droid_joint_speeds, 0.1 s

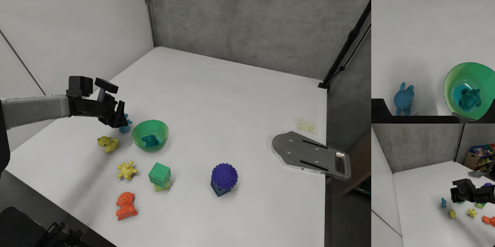R joints 23 144 109 -12 26 23, 574 182 135, 74 -17 -65, -19 -98 4, 52. Camera 224 -302 668, 61 33 -72, 45 -89 -3

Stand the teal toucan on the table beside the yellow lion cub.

[-0.26, -0.08, 0.23, -0.66, -0.26, -0.04, 0.30]
